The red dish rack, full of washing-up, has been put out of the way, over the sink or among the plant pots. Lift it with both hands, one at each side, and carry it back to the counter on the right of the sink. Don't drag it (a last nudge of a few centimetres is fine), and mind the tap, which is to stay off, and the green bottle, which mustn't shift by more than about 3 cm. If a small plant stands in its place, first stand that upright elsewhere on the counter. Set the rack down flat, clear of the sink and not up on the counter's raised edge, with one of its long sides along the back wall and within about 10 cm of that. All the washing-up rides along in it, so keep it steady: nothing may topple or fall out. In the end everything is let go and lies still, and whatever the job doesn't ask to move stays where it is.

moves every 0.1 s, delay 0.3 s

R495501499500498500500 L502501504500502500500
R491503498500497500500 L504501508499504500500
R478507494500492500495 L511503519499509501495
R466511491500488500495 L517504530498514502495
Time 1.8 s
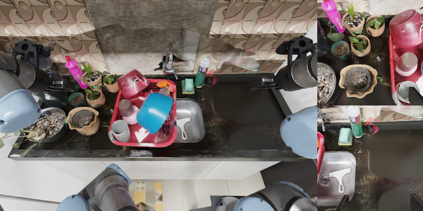C555 R593610345500588548600499500087 L413610344500588548600501498088

R447518486500480500489 L527507545497522503488
R432523482499474500489 L534510557496529504488
R418529479499468500485 L543514568495536504485
R409533477499463500486 L549516576494541505486
R403537476499460500484 L554519580494544505484
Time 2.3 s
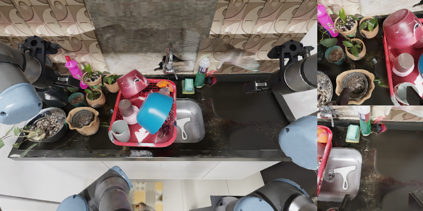C555 R583613343495588547599499512082 L417611352506589546599502484082

R400540476500458499485 L557522582494547505485
R399542476500458499484 L559525582493547505484
R399544476500457499486 L560527581493548505485
R399546477499457500484 L561530579493547505484
R400548478499458500486 L562532577493546505485
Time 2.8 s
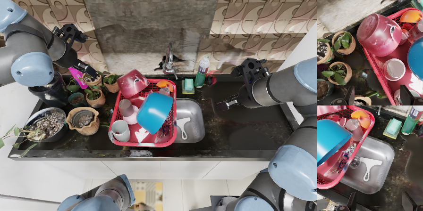C555 R555624335477588541587499550063 L431617376520592534582504443060

R401549479499459500484 L563535575494544505484
R401551480499460500486 L563538574494543505485
R402553482499461500486 L564543571495540504486
R403555483499463500488 L564546569495537504487
R404557486499465500493 L563552565495533503494
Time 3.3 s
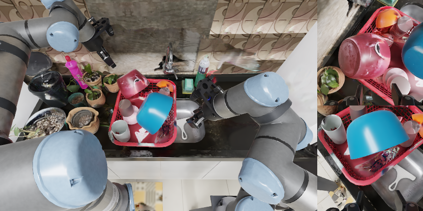C555 R525638328462589527557499582047 L449626400527595516546501411044

R406559487500468499495 L562556561496530503494
R411559491500472499500 L559559554496523503500
R416559494500475500500 L555561548497517502500
R427556497500480500500 L548560538498511502500
R435552501500484500500 L541558531499506501500
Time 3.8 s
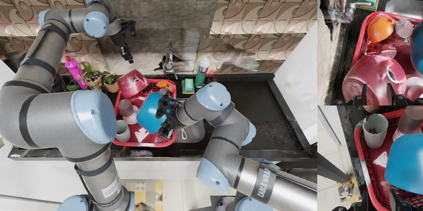C555 R496654323456589511523500597034 L467640421527596501512498401031

R448545503500490500500 L533551522500504501500
R458539505500494500500 L526545516
R469530505500497500500 L518534511
R478522505 L513526507
R486514503 L508518504
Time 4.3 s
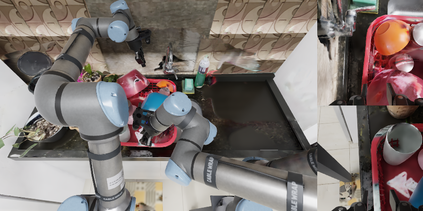C555 R477670322455589503506499600034 L479657431526597497503496400031

R492508502 L504511502
R495504501 L502507501
R497502501 L501504500
R498501500 L501503500
hold
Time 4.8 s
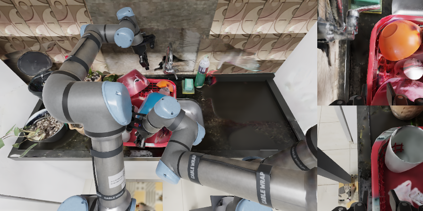C555 R471676323455589503505500600034 L482663433526597497502496400031

hold
hold
hold
hold
hold
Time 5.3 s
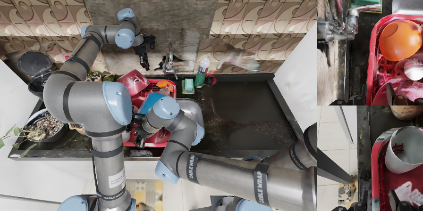C555 R471676323455589503505500600034 L483664433525597497502496400031

R499502501 L501503501
R497505501 L503508501
R493514503500499500506 L507520502
R490521504500499500506 L511532503
R486529504500499500506 L515544503
R483534504499499500506 L517553503500499499500
R483535503 L518557501
R483535502 L518558500
R485531502 L516554499
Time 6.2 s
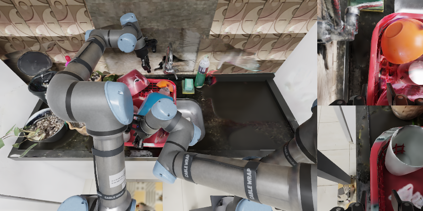C555 R468681324455589502504499600040 L485672434525597497502496400031

R486527501 L515550499
R489523501 L512541498
R490520501 L510534498
R493515501 L508525499
R494512500 L506518499
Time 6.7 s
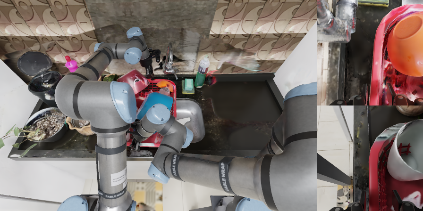C555 R464690325455589502504500600040 L489687434526597497503496400031

R496507500501500500460 L504512500500500500469
R498505500501500500460 L503507500500500500469
R499503500500500500460 L502504500500500500469
L501502500
R501502500500500500472 L501501500500500500485
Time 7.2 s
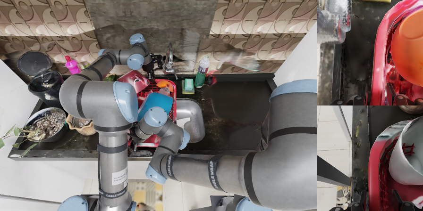C555 R461694325455589502504500600040 L492695434526597497503496400031

R501501499500500500486 L500501500500500500490
R500501498499500500490 L500500499500500500490
R500501498499500500490 L500500499500500500490
R500501498499500500490
R500501498
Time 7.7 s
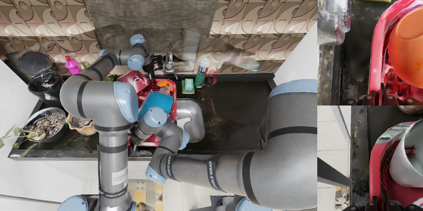C555 R461694325455589502504499600009 L492695433526597497503496400010

R500501498
R500501498
R500501498
R500500498 L500498499
R500498498 L500497500
R500493498 L500492499
R501489497 L500488499
R501484494 L499482496
R500479492500499500490 L498477494
R501478486 L496473489501498500490
R502477481500498500490 L494473484
R502479477500497500490 L492476481501497500490
R503481476500497501490 L492477480501497500490
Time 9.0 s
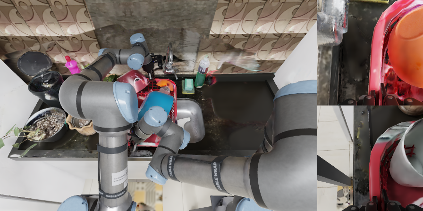C555 R462692324455589502504500600010 L492693432526597496503495400010

R503485479 L493481484501497500490
R502488483 L494484487
R502492489 L496488492
R501495493 L498491496
R500496496 L499492499
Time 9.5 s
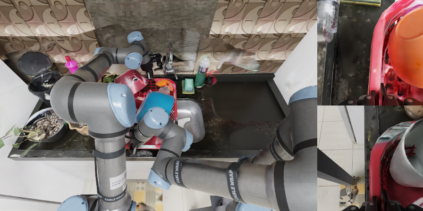C555 R463686317455589500501500600010 L490687426525597497506495400010

R500498498 L499493500
R500498499 L499494501
L500496501
L500498501
hold
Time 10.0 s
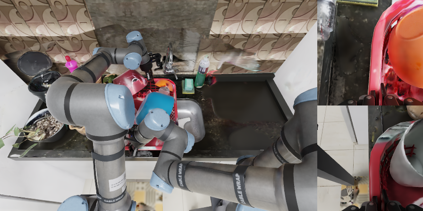C555 R463685316454589500501500600010 L489685425525597498506496400010

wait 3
R503501498500498499490 L499501500500499500490
R506501497500497499490 L497501499500498500490
R515501493500493499490 L493501498500494500490
R524500489500490500490 L489501497500491500490
R538500485500485500490 L484501496500486500490
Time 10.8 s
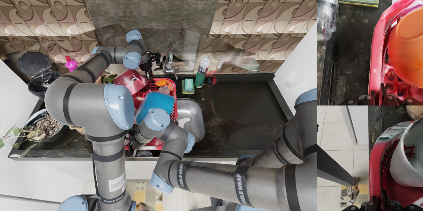C555 R463684316455589500500500600010 L489685425525597498507496400010

R549500482500482500490 L479501494500482500490
R563500480500478500490 L476502490500478500490
R573500479500475500490 L474502486500474500490
R583500481500472500490 L475502482500472500490
R589501483500471500490 L476502478500471500490
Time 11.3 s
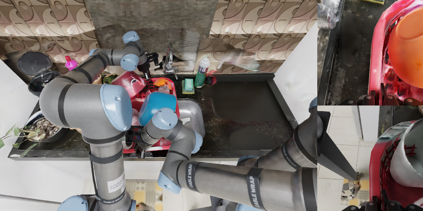C555 R473684312455589494487500599010 L485684423526597502520496402010

R594501486500471501490 L480503474499471500490
R598501489500471501490 L484503471499471500490
R602500492500471501490 L489503466499471500490
R605500495499470501490 L492503462499470500490
R609500498499470500490 L497503457500470500490
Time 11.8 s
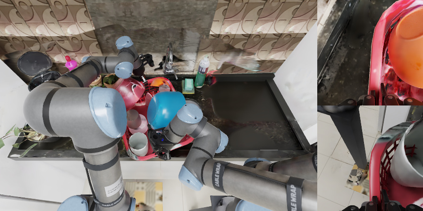C555 R500684307459589481458500591010 L478684417524597509548497412010

R612500501499469500490 L501503453500469500490
R615499505499469500490 L507503449500469500490
R617498508500469501490 L512503445500469500490
R618498512500469501490 L519503443499469500490
R619498515500469501490 L525503441499469500490
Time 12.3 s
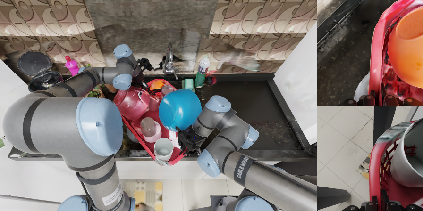C555 R532685308468590469432501573010 L477684405520597517573497432010

R619498519499470501490 L532503442499470500490
R618499523499470501490 L538503442499471500490
R617499526499472501490 L545503446500473500490
R616499529499473501490 L551503449500474500490
R614499532499476500490 L558502455500476500490
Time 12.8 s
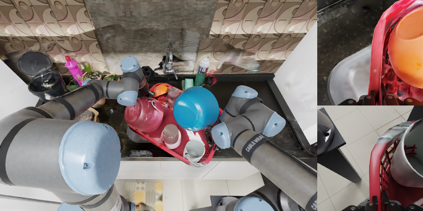C555 R567684314479590461412500548010 L484684389514597522591496459010

R612500534499478500490 L563502460500478500490
R609500536499480500490 L568502468500480500490
R608500537499482500490 L572502474500482500490
R605501537499484500490 L576503482500484500490
R603501537499486500490 L579504487499486501490
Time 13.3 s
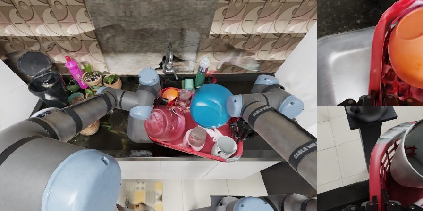C555 R601684325490589456403500523010 L501684375508597525599496484010

R601501537499488500490 L580504493499488501490
R599501536500489500490 L581504498499489501490
R596501536500491500490 L581504503499491501490
R593502535500492500490 L580504506500492501490
R589503534500493500490 L579506510500494501490
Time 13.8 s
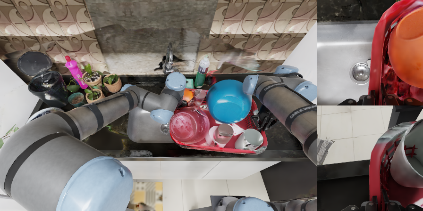C555 R631684337496589455400500508010 L524684372504597526600496499010

R586504533499494500490 L577507513500495501490
R581505533499495500490 L574509517500496501490
R577507534499496500490 L571510521499497501490
R571508537 L566512528
R566510540 L561513534499498501490
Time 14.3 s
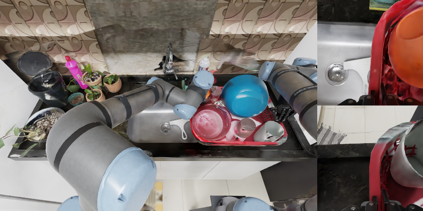C555 R657684349500589455400500500010 L548684376502597526600496506010

R558511544 L553514540
R551512547 L547515544
R541512548 L537515546
R533512548 L530515547
R525511543 L522514543
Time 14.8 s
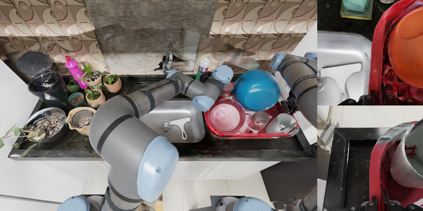C555 R676686362501589455400500498010 L566686386502597526600496509010

R519510539 L516514540
R514508531 L511512531
R510507523 L507511524
R506505515 L503509516
R504504509 L501507509
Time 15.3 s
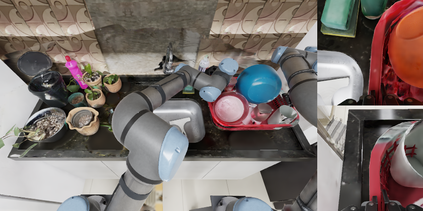C555 R684689376501589455400500498010 L574689400501597526600496509010

R503503504 L500506505
R502502502 L499506503
R502502500 L499506501
R502502500 L499506501
R502502499 L499505500
